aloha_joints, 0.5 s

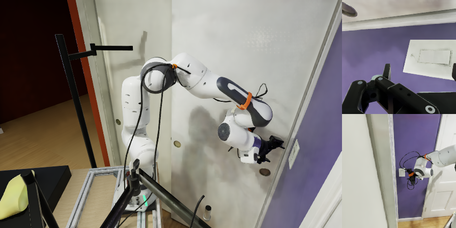R joints 24 1 -29 -129 138 166 -45, 638 -74 219, 86 8 -50, 50 -7 86, 88. Camera 60 -637 747, 12 89 -44, 99 -13 0
[0.412, 0.024, -0.506, -2.251, 2.401, 2.892, -0.785, 1.00]

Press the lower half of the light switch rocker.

[0.426, -0.008, -0.493, -2.269, 2.349, 2.930, -0.738, 1.00]
